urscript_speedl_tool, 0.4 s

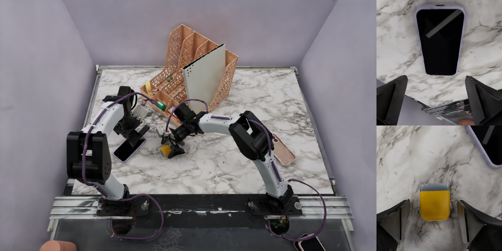R -93 929 412, -77 50 -40, -47 -1 88, 68. L -260 870 440, 0 99 10, 78 7 -62, 84. Camera 958, 1 87 50, 100 -1 0

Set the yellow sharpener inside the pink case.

speedl(in_tool([-0.001, 0.002, 0.002, 0.00, 0.01, -0.01]), a=5) # right
rq_move(66) # right
speedl(in_tool([0.001, -0.001, 0.000, 0.00, 0.00, 0.00]), a=5) # left
rq_move(1) # left
